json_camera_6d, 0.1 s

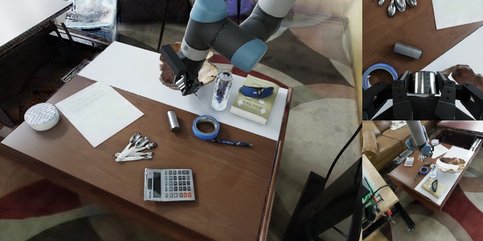R 1 -113 787, -22 49 85, -52 -79 32, 44. Camera 691, 3 -65 -76
{"arm": {"position": [0.001, -0.113, 0.787], "rotation": [-0.824, 0.371, -0.429, -0.522, -0.791, 0.318], "gripper": 0.044}}

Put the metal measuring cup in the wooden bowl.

{"arm": {"position": [0.017, -0.204, 0.764], "rotation": [-0.751, 0.595, -0.286, -0.657, -0.718, 0.229], "gripper": 0.004}}
